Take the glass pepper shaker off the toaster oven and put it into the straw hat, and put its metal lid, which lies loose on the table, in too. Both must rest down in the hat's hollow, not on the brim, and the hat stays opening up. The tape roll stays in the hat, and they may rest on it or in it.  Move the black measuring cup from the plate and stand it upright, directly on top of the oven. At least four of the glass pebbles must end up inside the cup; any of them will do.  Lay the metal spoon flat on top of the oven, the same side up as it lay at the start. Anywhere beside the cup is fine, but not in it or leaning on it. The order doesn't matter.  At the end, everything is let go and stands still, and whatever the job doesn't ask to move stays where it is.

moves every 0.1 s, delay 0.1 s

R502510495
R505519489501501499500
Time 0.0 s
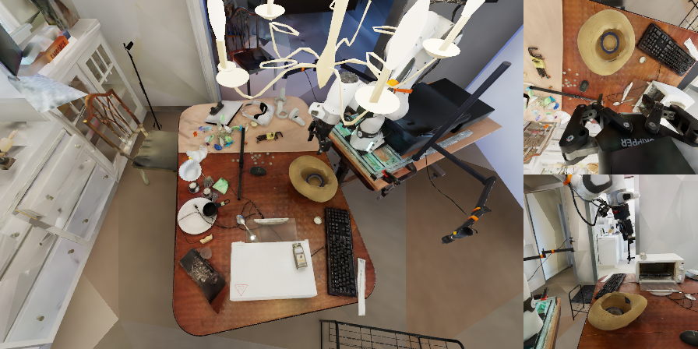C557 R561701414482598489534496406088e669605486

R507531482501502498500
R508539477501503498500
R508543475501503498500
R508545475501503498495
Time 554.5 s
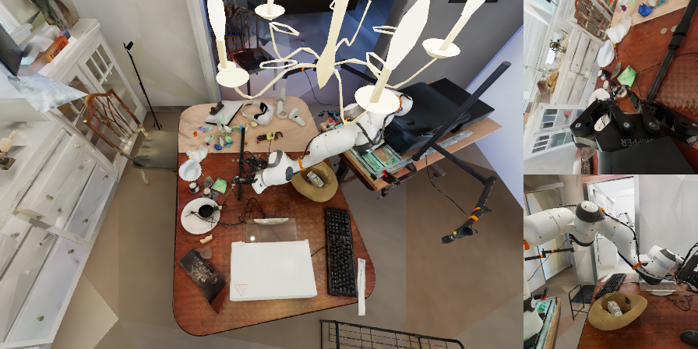C557 R463765406419556519559572537044e609676424

R501504488501502503490
R502505488500501503490
R502505488500501504490
R501505489500501504490
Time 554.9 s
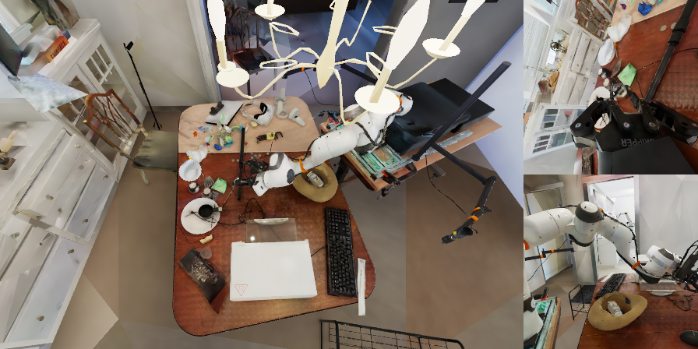C557 R464765403419556520559572536044e610676423

R501504490501502504490
R500503490501502504490
R499502489501502505490
R499502489501501505490
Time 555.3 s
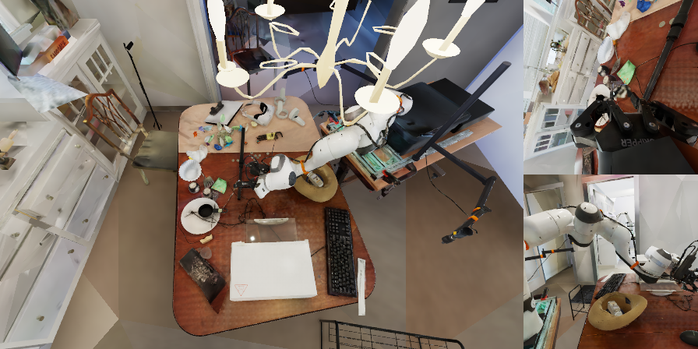C557 R466766400419555520558573535044e611677422

R499502488501501505490
R499502488501501505490
R498502488501502505490
R497502488501502505490
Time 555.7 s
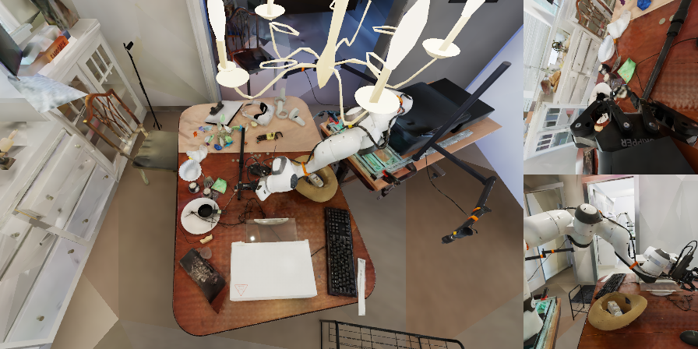C557 R467766398418554520558574535044e612677421

R497502487501501505490
R497502487501501505490
R497502487501501505490
R497502487501501505490
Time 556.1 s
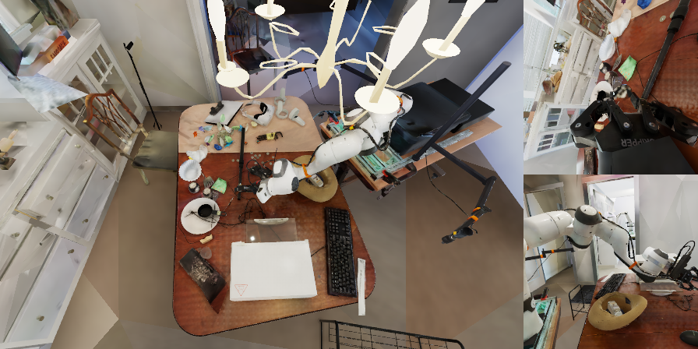C557 R468766395418553520557575535044e613679420

R496502486501501505490
R496502486501501505490
R496503486501501505490
R496503486501501505490
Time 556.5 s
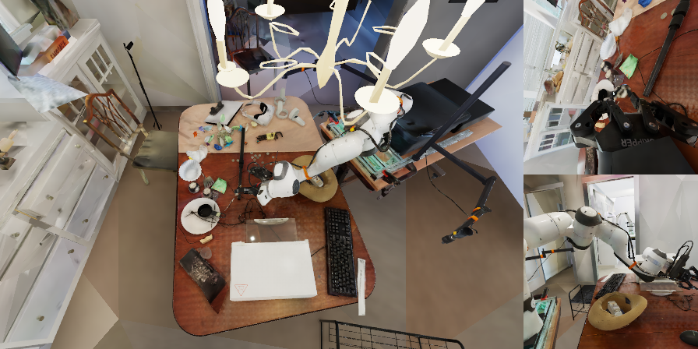C557 R468766392417552521556575535044e614680419

R496503485501501505490
R496503485500501505490
R496504485500501505490
R496504485501501505490
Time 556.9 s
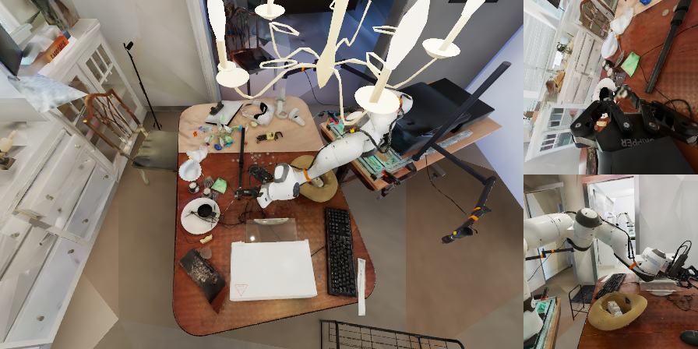C557 R468766389416551521555576534044e614682419

R496505485501501504490
R495505485501501504490
R495505485500501504490
R494506485500500504490
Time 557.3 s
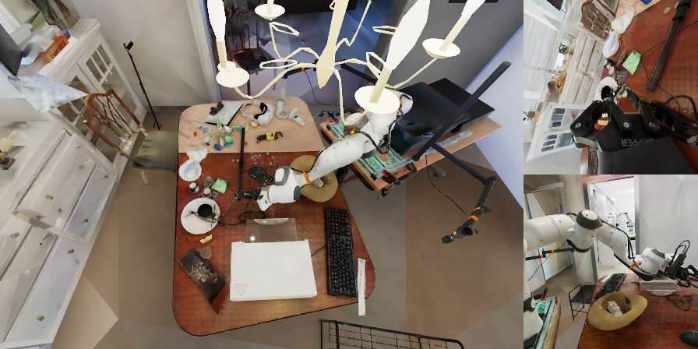C557 R467765386416549522554577534044e613684419

R494507485500500504490
R493508486500500504490
R493508486500500504490
R494509485500500504490e491521508
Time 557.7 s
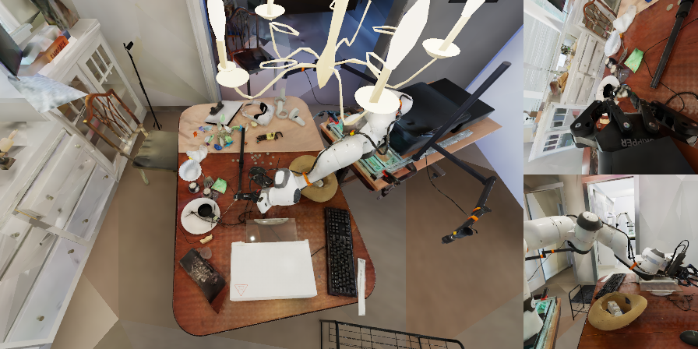C557 R467765383415548522553578534044e613685420

R494509485500500504490e490521509
R494510484500500503490
R493509485500500503490
R493510485500500503490
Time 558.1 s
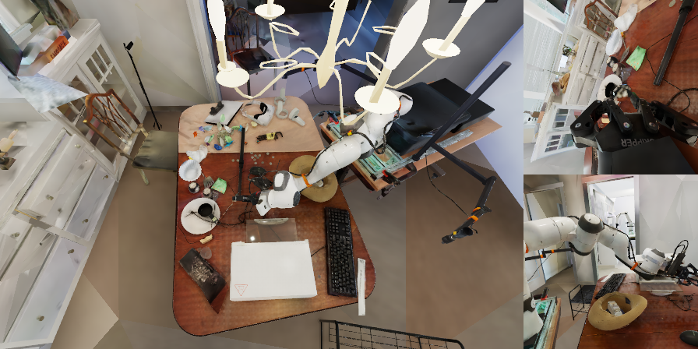C557 R465765381415547523552579533044e611688421

R495511487501499503490
R497512487
R497513487
R499513488
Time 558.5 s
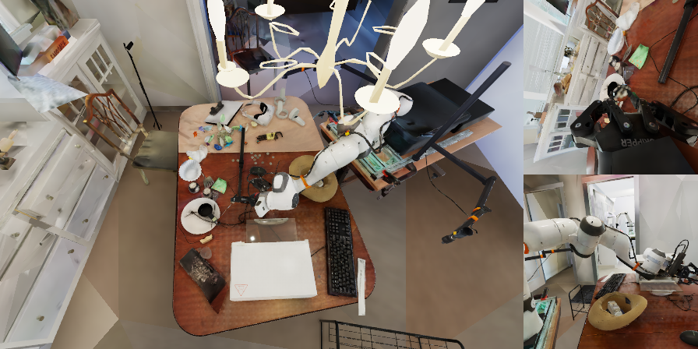C557 R463764379414545523551580532044e609690423

R500513490
R501513492
R502513493
R502513493
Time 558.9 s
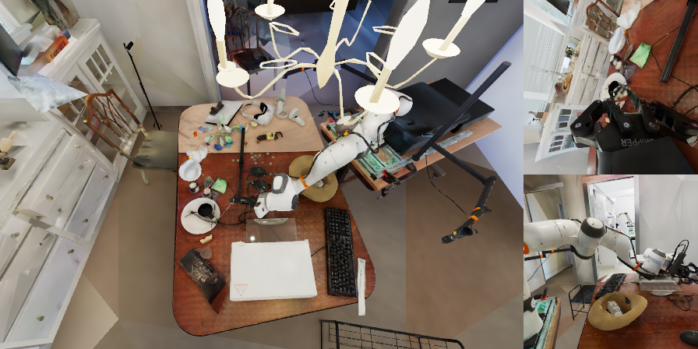C557 R462764378413545523550581532044e608692424

R503513493
R503513494
R502509496
R500504498
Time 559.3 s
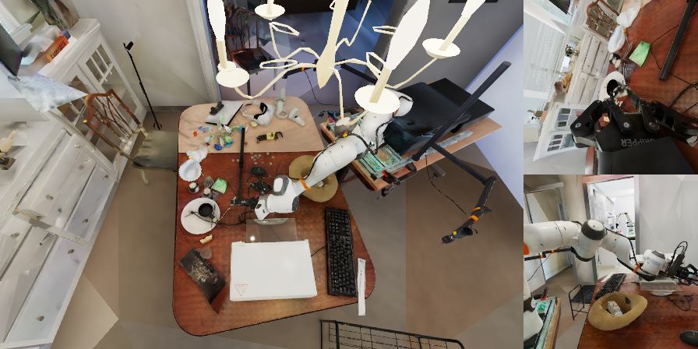C557 R463767376413544523550580533044e607694425

hold
R498497501
R499498502
hold
